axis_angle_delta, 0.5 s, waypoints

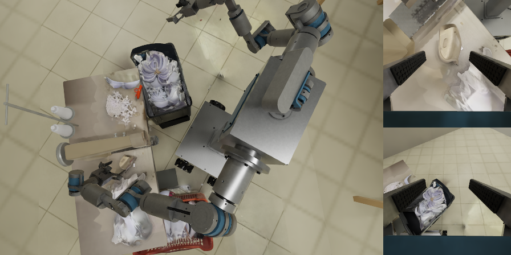R 619 -391 387, 72 2 -70, 0 -100 -3, 92. L 513 503 107, -2 -34 -94, -100 6 0, 92. Base. Camera 137 251 1394, 8 -14 -99, -87 -49 0

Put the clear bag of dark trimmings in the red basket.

right position: 0.0 0.0 -0.4; rotation: 0.05 0.82 0.56 0.1
left position: -0.2 -2.2 -4.5; rotation: 0.31 -0.60 -0.74 0.7
base: 0.0 0.0 0.0
